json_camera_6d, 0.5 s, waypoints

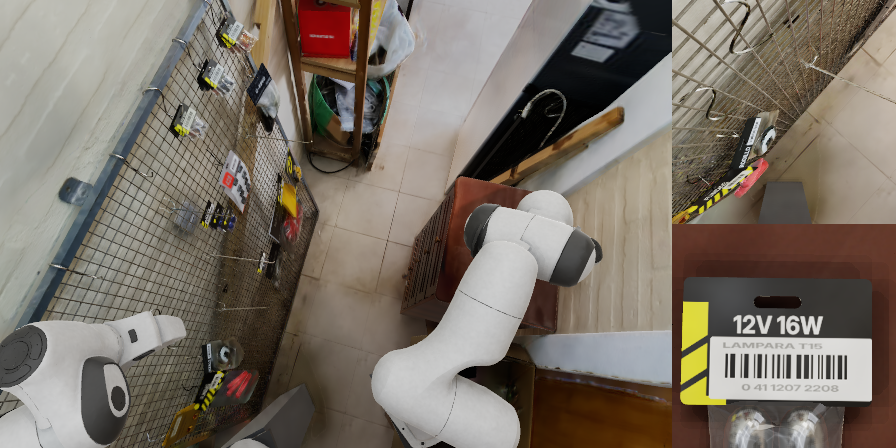R 663 157 1175, 1 32 95, 94 -33 10, 55. L -370 249 680, 2 33 94, 89 -43 13, 78. Camera 1219, -2 -32 -95
{"right": {"position": [0.663, 0.157, 1.175], "rotation": [-0.349, -0.888, 0.300, 0.937, -0.334, 0.101], "gripper": 0.055}, "left": {"position": [-0.370, 0.249, 0.680], "rotation": [-0.452, -0.838, 0.305, 0.892, -0.432, 0.134], "gripper": 0.078}}

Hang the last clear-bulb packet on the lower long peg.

{"right": {"position": [0.657, 0.157, 1.209], "rotation": [-0.340, -0.891, 0.301, 0.940, -0.326, 0.097], "gripper": 0.056}, "left": {"position": [-0.370, 0.249, 0.680], "rotation": [-0.452, -0.838, 0.305, 0.892, -0.432, 0.134], "gripper": 0.078}}
